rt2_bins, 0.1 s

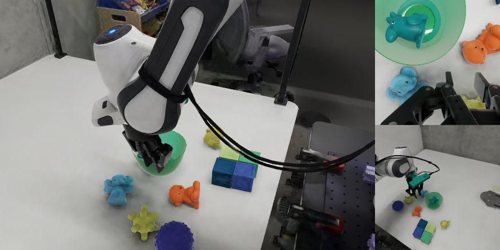R 543 38 119, -8 -16 -98, -96 28 4, 35. Camera 259 519 640, 31 -75 -59, -93 -38 0

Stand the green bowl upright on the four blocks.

0 126 123 129 129 124 126 150
